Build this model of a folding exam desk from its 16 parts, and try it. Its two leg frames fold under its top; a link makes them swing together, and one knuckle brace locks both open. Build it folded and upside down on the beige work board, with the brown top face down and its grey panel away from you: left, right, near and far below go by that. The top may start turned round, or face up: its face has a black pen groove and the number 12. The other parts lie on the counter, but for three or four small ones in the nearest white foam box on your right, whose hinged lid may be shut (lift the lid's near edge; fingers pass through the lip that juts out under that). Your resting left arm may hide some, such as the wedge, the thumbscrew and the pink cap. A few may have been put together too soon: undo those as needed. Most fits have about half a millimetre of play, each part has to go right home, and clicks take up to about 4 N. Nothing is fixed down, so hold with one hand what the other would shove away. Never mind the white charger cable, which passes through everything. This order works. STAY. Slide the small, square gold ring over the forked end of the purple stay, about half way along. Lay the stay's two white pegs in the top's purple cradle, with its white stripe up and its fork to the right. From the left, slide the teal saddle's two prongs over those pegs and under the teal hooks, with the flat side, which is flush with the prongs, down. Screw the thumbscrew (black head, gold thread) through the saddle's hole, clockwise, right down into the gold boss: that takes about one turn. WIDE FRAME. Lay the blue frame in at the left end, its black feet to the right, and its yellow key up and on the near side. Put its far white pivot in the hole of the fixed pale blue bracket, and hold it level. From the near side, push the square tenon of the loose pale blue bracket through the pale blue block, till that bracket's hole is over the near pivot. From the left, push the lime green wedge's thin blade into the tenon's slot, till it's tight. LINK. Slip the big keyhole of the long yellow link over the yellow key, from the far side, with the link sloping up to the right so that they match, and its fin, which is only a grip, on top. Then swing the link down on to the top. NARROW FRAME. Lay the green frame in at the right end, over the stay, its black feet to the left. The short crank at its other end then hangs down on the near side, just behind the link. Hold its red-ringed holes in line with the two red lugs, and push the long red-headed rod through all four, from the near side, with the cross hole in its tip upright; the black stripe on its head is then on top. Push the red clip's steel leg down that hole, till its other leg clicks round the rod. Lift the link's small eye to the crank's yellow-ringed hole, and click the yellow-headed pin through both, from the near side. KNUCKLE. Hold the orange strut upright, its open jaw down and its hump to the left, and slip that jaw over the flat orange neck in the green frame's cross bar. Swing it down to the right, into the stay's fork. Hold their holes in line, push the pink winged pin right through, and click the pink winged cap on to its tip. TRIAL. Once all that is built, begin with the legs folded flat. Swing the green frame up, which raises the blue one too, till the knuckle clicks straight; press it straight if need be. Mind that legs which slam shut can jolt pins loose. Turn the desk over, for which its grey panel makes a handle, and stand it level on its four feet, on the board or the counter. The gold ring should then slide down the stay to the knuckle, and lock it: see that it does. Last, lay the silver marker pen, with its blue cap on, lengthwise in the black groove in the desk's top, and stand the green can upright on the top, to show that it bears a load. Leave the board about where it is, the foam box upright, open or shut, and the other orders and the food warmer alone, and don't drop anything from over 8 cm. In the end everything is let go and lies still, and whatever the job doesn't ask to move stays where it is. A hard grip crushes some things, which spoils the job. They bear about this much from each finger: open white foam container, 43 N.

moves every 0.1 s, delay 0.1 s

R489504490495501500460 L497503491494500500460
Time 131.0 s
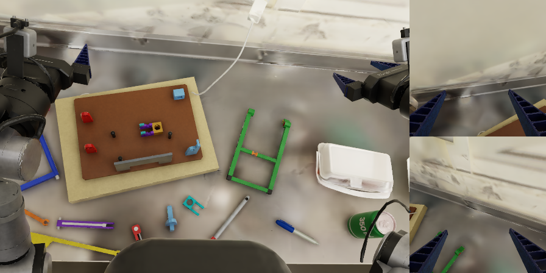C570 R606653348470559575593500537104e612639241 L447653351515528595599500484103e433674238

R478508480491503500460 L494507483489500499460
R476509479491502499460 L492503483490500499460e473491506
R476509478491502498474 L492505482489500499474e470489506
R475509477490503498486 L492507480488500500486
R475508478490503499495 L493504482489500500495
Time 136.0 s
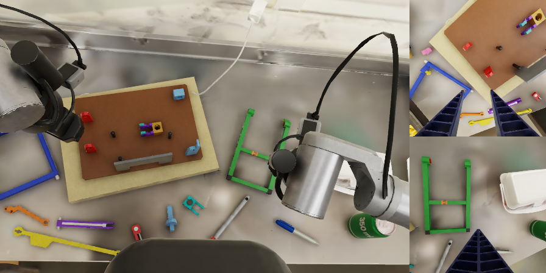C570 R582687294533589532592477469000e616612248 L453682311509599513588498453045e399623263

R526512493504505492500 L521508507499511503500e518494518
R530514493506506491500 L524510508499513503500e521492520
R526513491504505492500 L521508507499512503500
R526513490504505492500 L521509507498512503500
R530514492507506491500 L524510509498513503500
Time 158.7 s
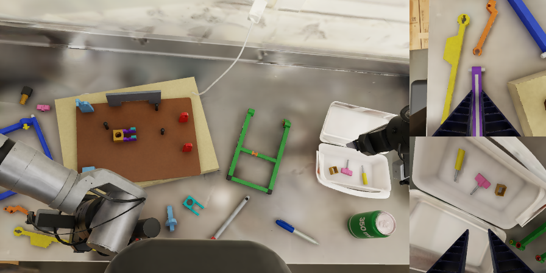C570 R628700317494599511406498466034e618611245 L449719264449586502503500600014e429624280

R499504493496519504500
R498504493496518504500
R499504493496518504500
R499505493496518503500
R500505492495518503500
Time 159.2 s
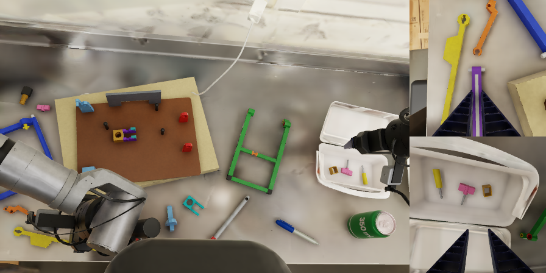C570 R628703314490599507401489504034e618611245 L449719264449586502503500600014e429624280

R499504492495518503500
R499504494496518503500
R498504494496518503500
R498504493495518503500
R498504493495518503500
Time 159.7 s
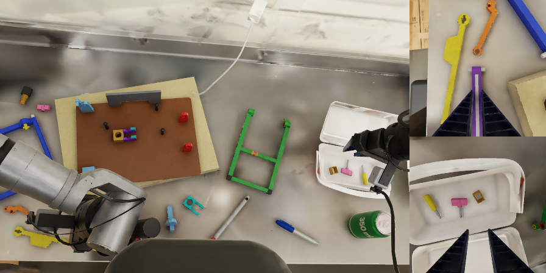C570 R627704311486599503407486534034e618612245 L449719264449586502503500600014e429624280

R498503494495518503500
R498504494494518503500e499507501
R498504494494518502500e499507501
R499504494495518502500
R499504494495518502500
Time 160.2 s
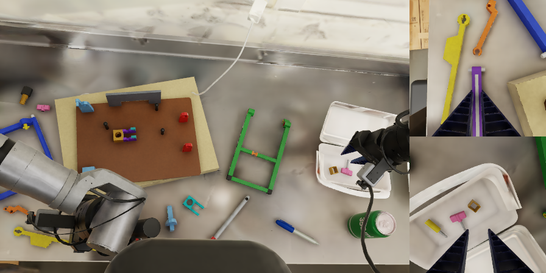C570 R626706309482598499425487564034e617614246 L449719264449586502503500600014e429624280

R498504493494519502500
R498504493494518501500
R499503495494517501500
R498504494493518502500
R499504494494518502500
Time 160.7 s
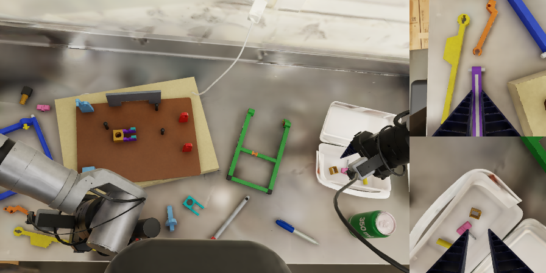C570 R625708305478597495451493587034e616615248 L449719264449586502503500600014e429624280

R499504494494518501500
R499503494493518500500
R499502497496510500500
hold
hold
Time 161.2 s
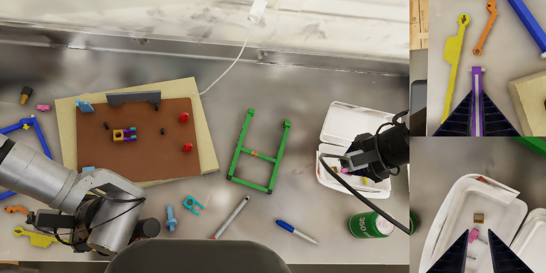C570 R625709304476597493471500596034e615617250 L449719264449586502503500600014e429624280

hold
R498507500500504501500
R497513500500507501500
R498514499500507500500
R499509499500504500500
R498507499
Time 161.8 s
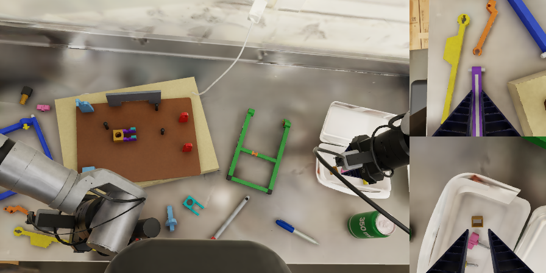C570 R624713304475597495479500598034e614619250 L449719264449586502503500600014e429624280

R497508500
R498508499
R499508498
R499506499
R499505499
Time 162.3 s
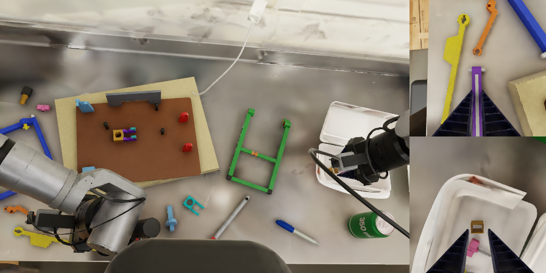C570 R623717304474597495480500598034e614620250 L449719264449586502503500600014e429624280

R499504499
R500503499
Re499496503
Re499496502
R503500499
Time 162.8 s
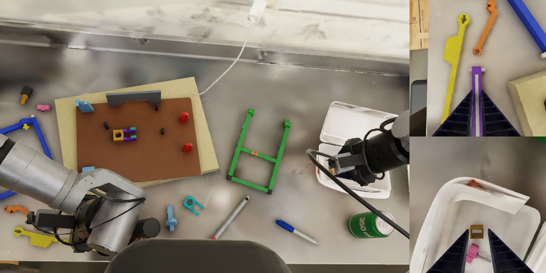C570 R622718304474596495480500598034e614620251 L449719264449586502503500600014e429624280

R502500499
hold
hold
hold
R500500501500500500466
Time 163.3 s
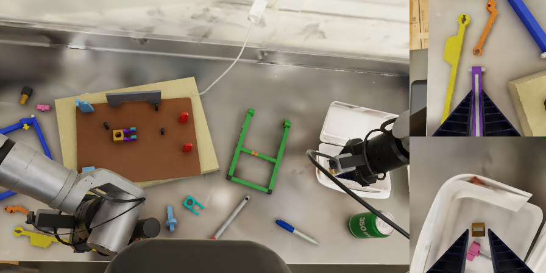C570 R623718303475597495480500598027e614620251 L449719264449586502503500600015e429624280

R500500501500500500466
R500500500500500500479
R499500500500500500480
R499500500500500500480
hold
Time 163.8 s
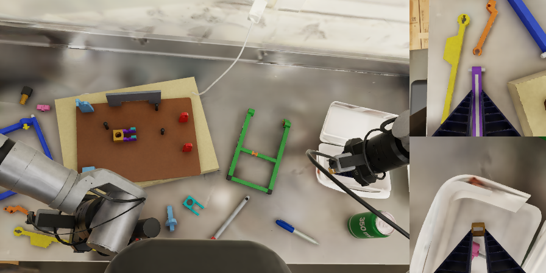C570 R622718303475597495480500598020e614618250 L449719264449586502503500600015e428623280

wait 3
R500486500 L500486500
R500471500 L500473500
R496464502500499501490 L509468517507500497490
R490466502500498503490 L516470531513500494490
R477476503501497506490 L517474533513500494490
